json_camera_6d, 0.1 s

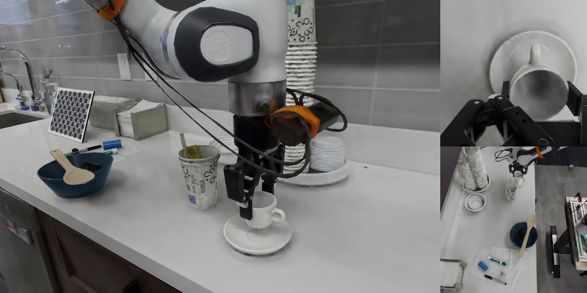R 66 103 518, 5 94 34, -66 29 -70, 62. Camera 341, -6 -94 -33
{"arm": {"position": [0.066, 0.103, 0.518], "rotation": [0.753, 0.183, -0.632, -0.656, 0.287, -0.698], "gripper": 0.062}}

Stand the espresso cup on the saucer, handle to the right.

{"arm": {"position": [0.069, 0.120, 0.522], "rotation": [0.752, 0.181, -0.634, -0.657, 0.285, -0.698], "gripper": 0.022}}
